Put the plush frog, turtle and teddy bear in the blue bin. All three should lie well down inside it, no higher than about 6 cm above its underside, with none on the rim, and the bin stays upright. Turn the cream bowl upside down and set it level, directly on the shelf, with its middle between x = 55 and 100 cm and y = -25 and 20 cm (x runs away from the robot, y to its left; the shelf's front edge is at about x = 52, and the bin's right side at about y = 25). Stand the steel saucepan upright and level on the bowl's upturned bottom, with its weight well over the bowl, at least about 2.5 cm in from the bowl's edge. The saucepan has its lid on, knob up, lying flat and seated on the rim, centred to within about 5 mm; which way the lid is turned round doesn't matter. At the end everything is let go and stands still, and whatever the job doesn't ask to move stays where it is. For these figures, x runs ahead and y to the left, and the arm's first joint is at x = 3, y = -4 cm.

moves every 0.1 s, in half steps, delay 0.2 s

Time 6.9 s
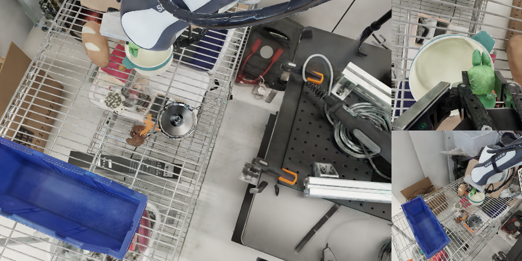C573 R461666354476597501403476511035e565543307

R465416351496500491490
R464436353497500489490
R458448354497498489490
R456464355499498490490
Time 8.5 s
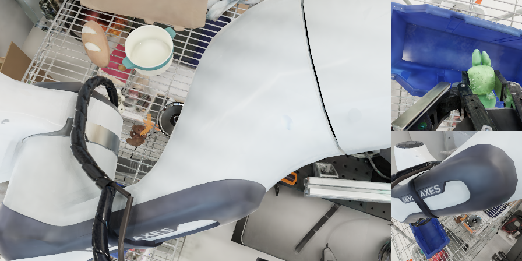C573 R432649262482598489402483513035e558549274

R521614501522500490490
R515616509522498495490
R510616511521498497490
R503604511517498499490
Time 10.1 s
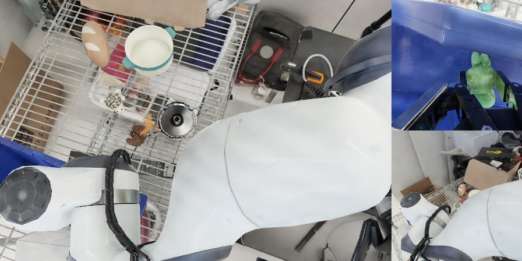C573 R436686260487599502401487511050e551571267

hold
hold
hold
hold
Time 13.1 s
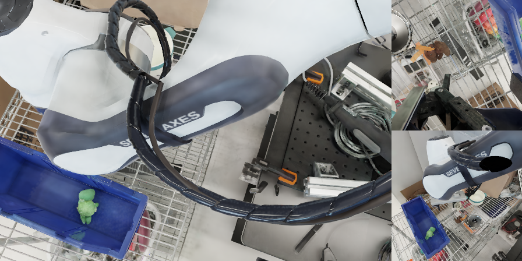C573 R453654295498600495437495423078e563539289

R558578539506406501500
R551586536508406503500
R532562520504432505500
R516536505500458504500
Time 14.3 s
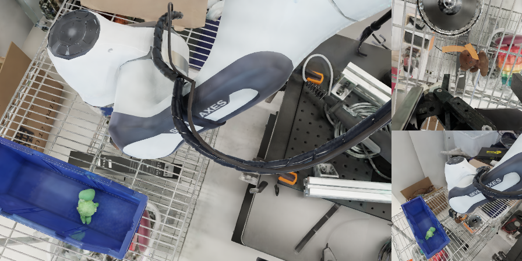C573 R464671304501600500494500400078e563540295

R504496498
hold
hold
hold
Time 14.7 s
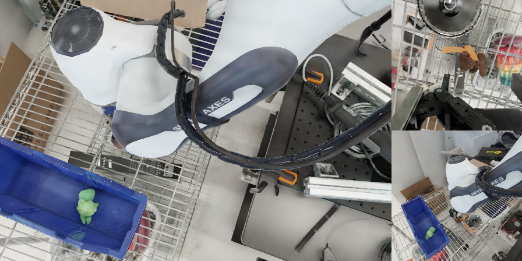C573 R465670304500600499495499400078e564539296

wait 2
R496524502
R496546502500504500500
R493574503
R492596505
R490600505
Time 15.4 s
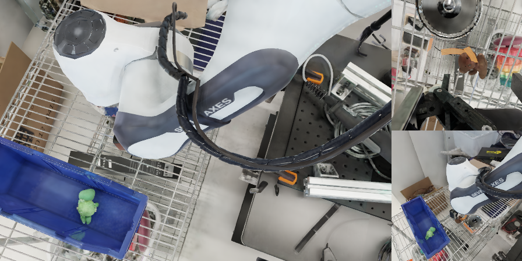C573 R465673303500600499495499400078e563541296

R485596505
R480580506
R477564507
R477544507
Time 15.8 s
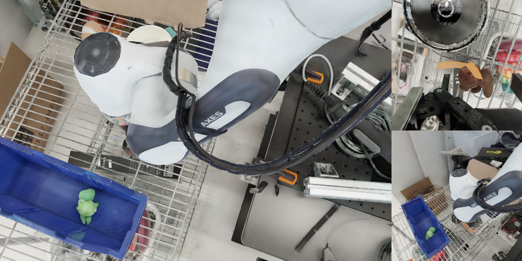C573 R467686303501600498494498400078e560546297

R477528507
R479516508
R480512506
R482512506504502500460
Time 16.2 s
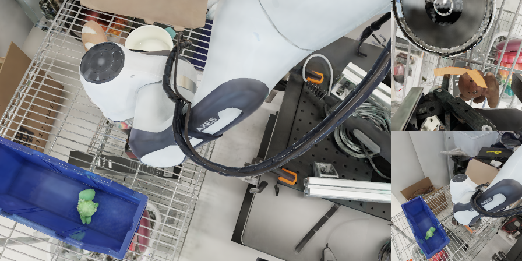C573 R466690303500600498494498400078e558550297

R484512507504502500460
R488512504504502500460
R492510502503502499460
R494506501503502499460
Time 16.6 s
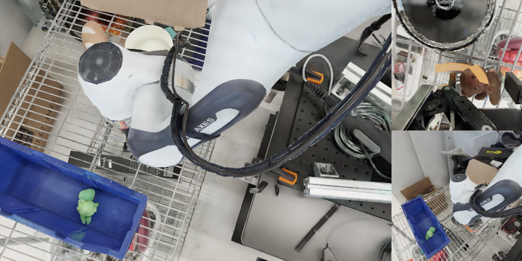C573 R465690304500600499494499400054e557551297

R497502501501502498460
R502500501501502498460
R503498502501502498460
R506498501
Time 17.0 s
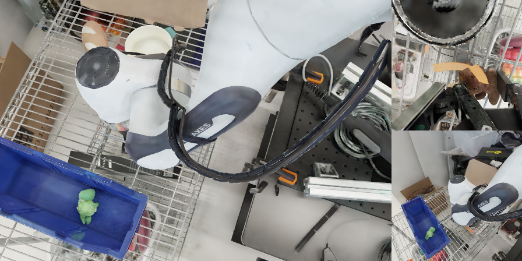C573 R463691304499600500493500400044e557552296

R506498501
R506498501
R506498501
R504500500
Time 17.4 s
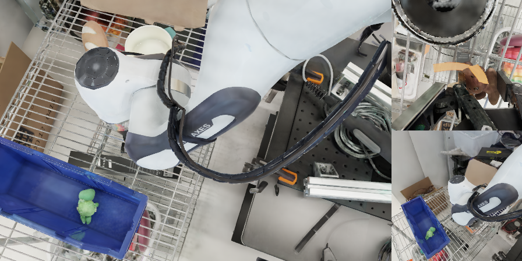C573 R463691304500600500492500400044e556553296

R504500500
R504500500
R504500500
R504500500
R504500500
R504500500
R504500500
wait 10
R503474499
R502448501
R496404495497512501490
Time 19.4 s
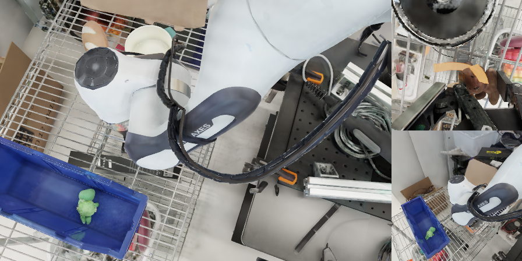C573 R464691304501600500492500400044e557551296

R485364486495526504490
R474340470492550505490
R471334456487568506490
R463352442484580507490
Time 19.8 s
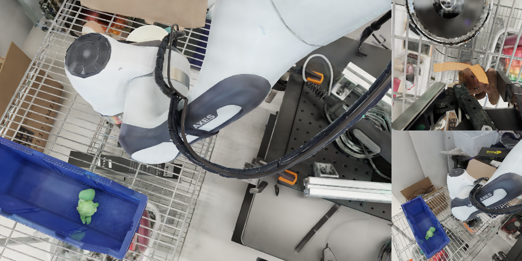C573 R464678305501600501481501402043e560545294

R456374435484584507490
R444406428484586507490
R430428424484588507490
R414452419483588508490
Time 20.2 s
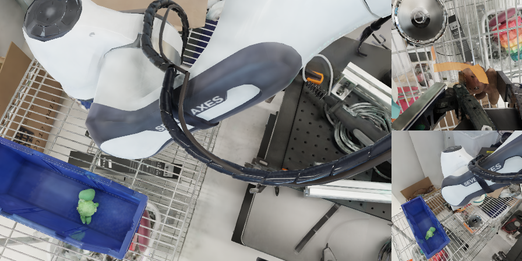C573 R460657299499600496442496418043e565536290

R403466414483588508490
R395480411481588507490
R386490411481588507490
R382498406481586507490
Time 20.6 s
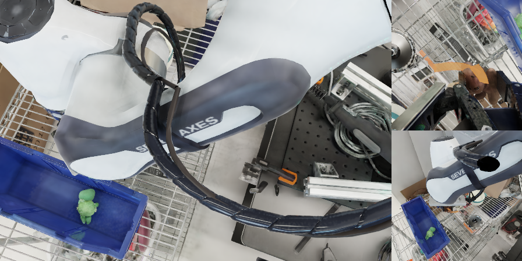C573 R452651288494600493412491453043e565537285

R378500401483586508490
R391502395484570507490
R405504392487556506490
R433520395491540504490
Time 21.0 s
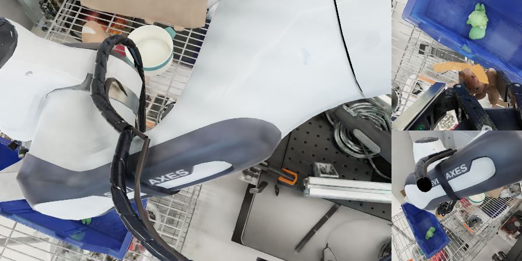C573 R440650276488599492401488495043e560543278

R456536400493532500490
R492562422496520495490
R519580446499512490490
R537592464501504487490
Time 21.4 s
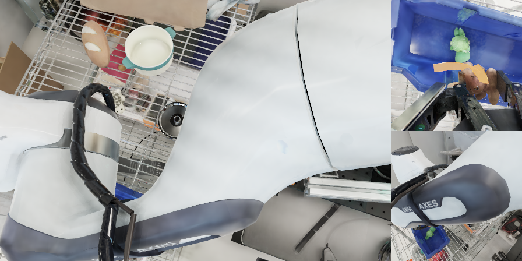C573 R436654263488599495402489513043e557550272

R547598473501502487490
R549602474502500489490
R546604472501500491490
R531598470
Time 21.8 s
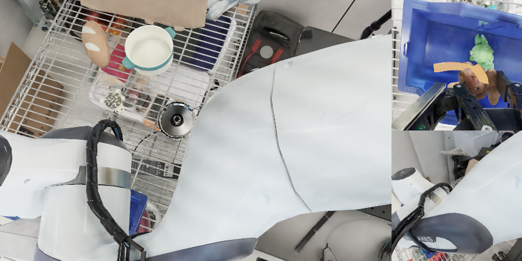C573 R445669260497600498401498515043e556554268

R516590470500500500490
R500576474
R488564478497498505490
R478540482496498507490
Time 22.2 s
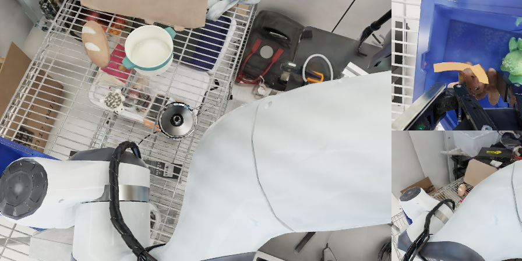C573 R453683259503600500401503516043e555558266

R473522483495498509490
R469510481495498509490
R470504479495498509490
R470504479495498509514
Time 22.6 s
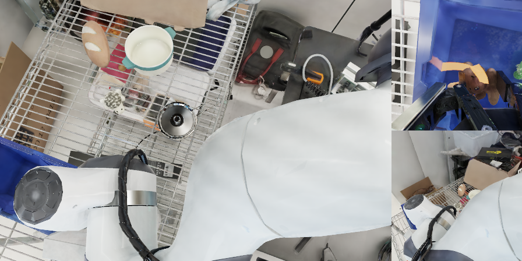C573 R454688259503600501401503516043e554561265

R470504479495498509514
R475504480494500506514
R483506482495500504508
R490506486
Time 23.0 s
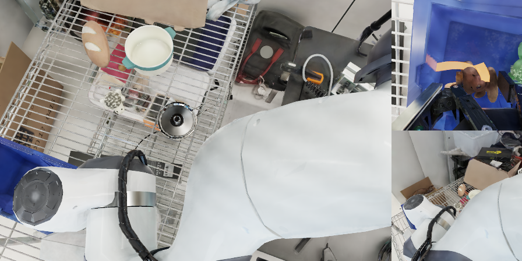C573 R451687258500600501401500515057e554561265

R495504492
hold
hold
hold
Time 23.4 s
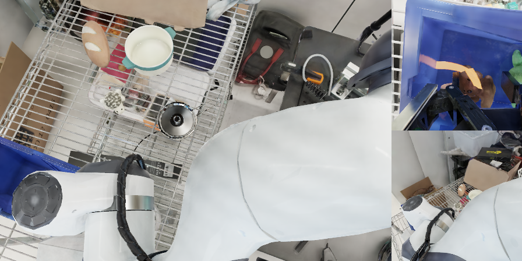C573 R450688256499600499401499515057e554563265

hold
hold
hold
hold
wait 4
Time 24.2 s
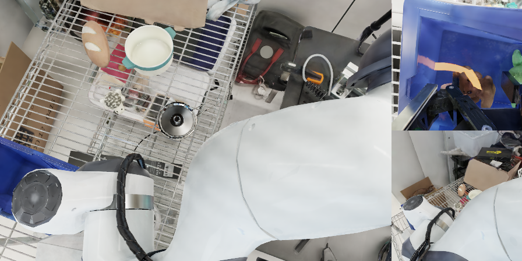C573 R450688256499600499401499516057e554563265

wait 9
R504500500
R504500500
hold
hold
hold
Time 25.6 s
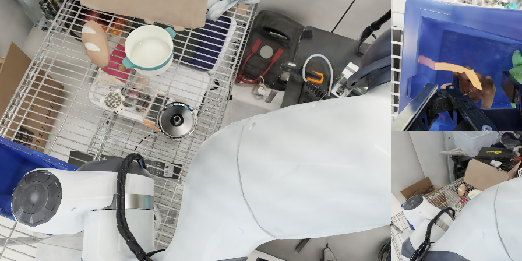C573 R450688256499600499401499515057e554563265

hold
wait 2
R493476503
R487450506499500502500
R471410513497500505500
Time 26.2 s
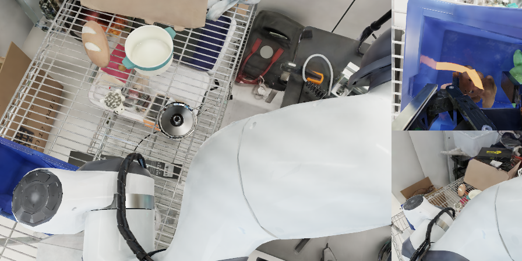C573 R450688256499600499401499515057e554561265

R461380518496500507500
R444364526494500510500
R430360530492500514500
R423368541489498517500
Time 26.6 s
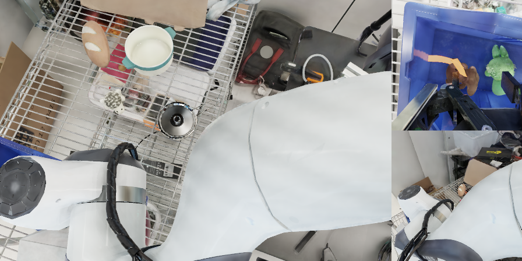C573 R444673258494600496401495515057e555556267

R417376550489496517500
R452416593495480509513
R487452631503464499513
R519488660507454493521
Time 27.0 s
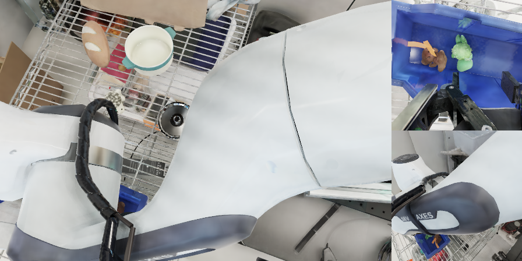C573 R434652266485599492402487513060e557550274

R534506674512450489511
R540528671512450489515
R543544666515450488506
R543566654515454488505
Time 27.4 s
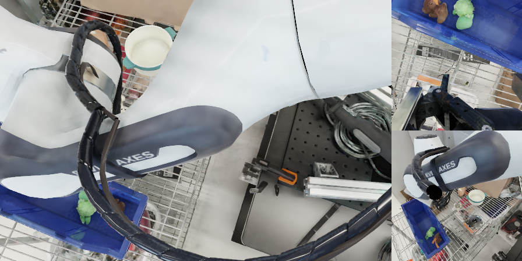C573 R437651292491599492401490489081e557549284

R540586647515458491500
R536602643515460491500
R532610642515460491500
R512582602512472496500
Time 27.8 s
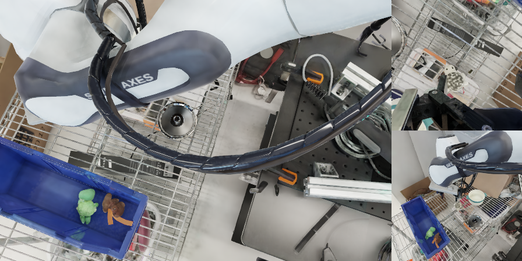C573 R446660315498600494406496467086e557551293

R494552560510484499500
R477524526508492503500
R473508509510494504500
R473506509510496504500
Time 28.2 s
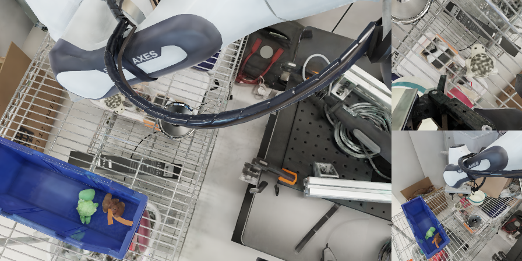C573 R451669327501600496410499457086e556555298

R477508514511498502500
R483510513509500501500
R485510509
R491508506
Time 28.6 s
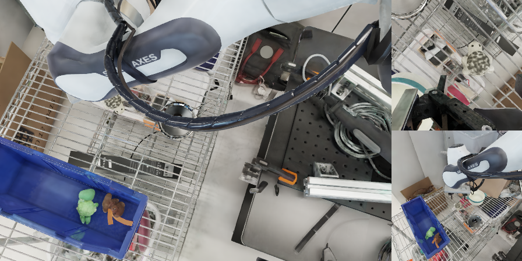C573 R448669327500600498411499455086e555557298

R495504504
hold
R501496503
R502496501
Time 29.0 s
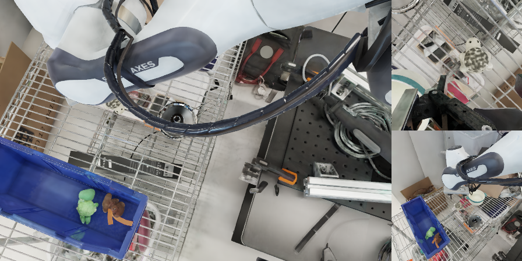C573 R447671328500600500410500455086e554559298

R504496500
R506498499
R506498499
R506498499
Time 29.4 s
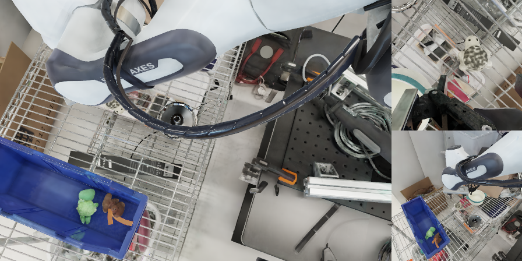C573 R447670328500600501410500456086e554559297

R506498499
R506500499
R507500497
R507498497
R507500497
R507500497
R506498499
R504498498
R504496498
R502496497
R500518496498494499500
R497540493498490499500
R494568494497488501500
R490592496499486502500
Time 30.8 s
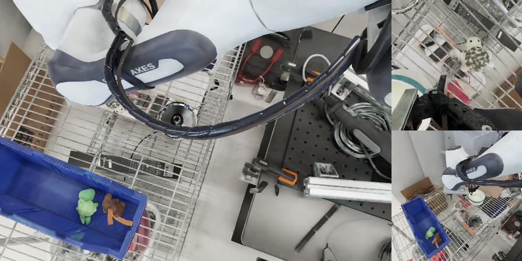C573 R448671328501600500410501456086e554560297

R486600500500488504500
R479598503500490504500
R474582505499492506500
R470566507500494507500
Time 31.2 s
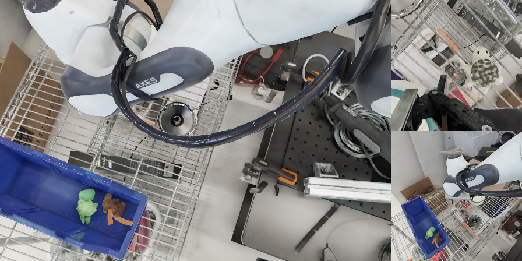C573 R450683326503600500412503453086e553564297

R467544508500494507500
R470526507499494506500
R470516507499494506500
R472512506499494506500
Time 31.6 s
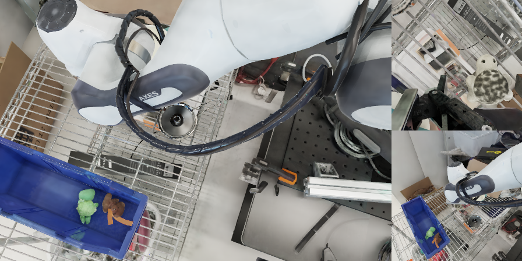C573 R450690326503600500412503452086e552570297

R477512507499494506460
R480514506499494506460
R480512506499496506460
R481506507499498506460
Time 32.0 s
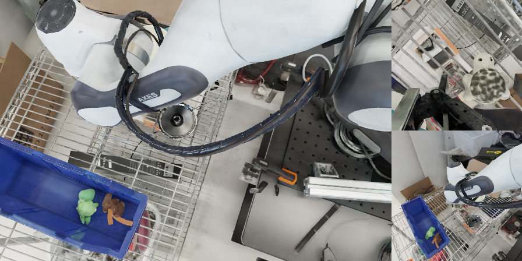C573 R449690326503600501413502451072e551571298

R485500505500498504460
R489498503499500502460
R496496500499500502460
R499498497500500500460
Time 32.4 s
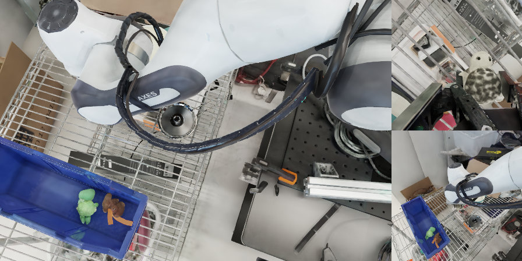C573 R447691328500600500413500450049e551574299

R502498497500500500460
R504498498
R504498498
R503498499
R503498499
R503498499
R503498499
R506498499
R506498499
R506498499
R506498499
R506498499
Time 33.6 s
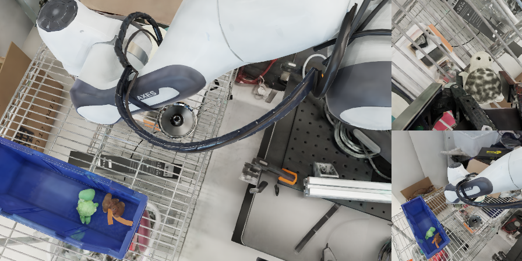C573 R446692327499600500413499450049e551574299

R504496498
R503496499
hold
hold
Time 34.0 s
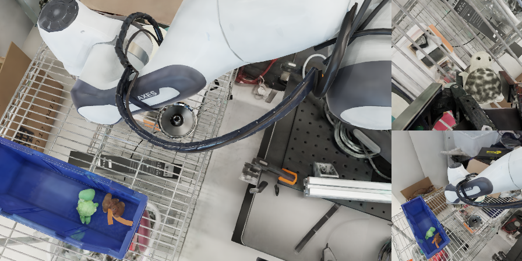C573 R446691327500600500413500450049e551574299

hold
hold
hold
hold
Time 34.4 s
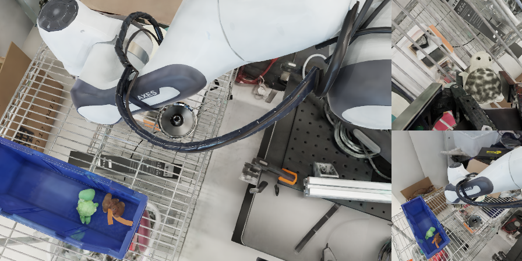C573 R446691327500600500413500450049e551572299

R500476500
R500450500
R500406493498506499490
R501370484498512499490
R502344463493528500490
R503330443490540501490
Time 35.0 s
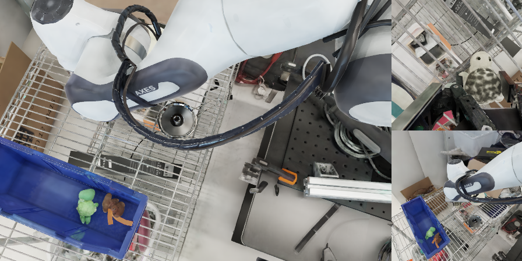C573 R444682327498600500413498451049e552567298

R497348406486552503490
R493370378486558503490
R488416349485560502490
R484452332485560502490
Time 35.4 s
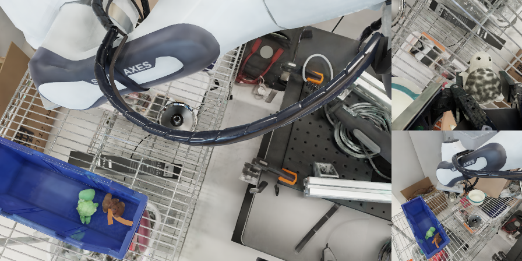C573 R441657317493600496405493469049e556553293

R479482325485560505490
R471496327487558506490
R466500342489554507490
R462500356489548507490
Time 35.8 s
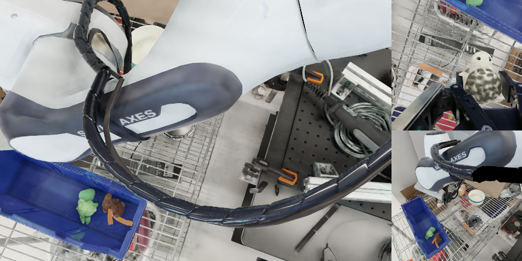C573 R438650289489599492401489496049e558547283

R458502382491540506490
R452506402492532505490
R441536435499526509490
R430564457506522513490
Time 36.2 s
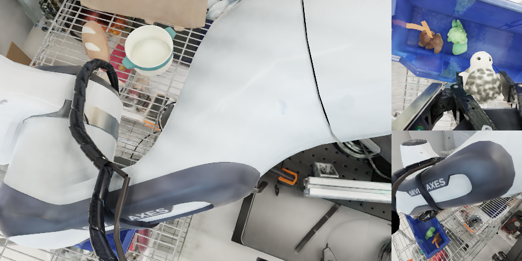C573 R435649268486599491402487515049e558548275

R428598491514516516490
R431620513520512517490
R434630523521508515490
R439632523519508514490
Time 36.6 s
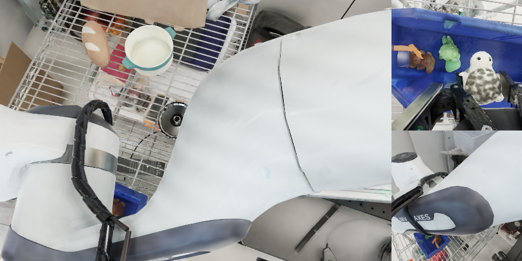C573 R429659264480598497404481521049e555556270

R442620514513506513490
R447606505510506511490
R451586500506504509490
R452568498503504507490
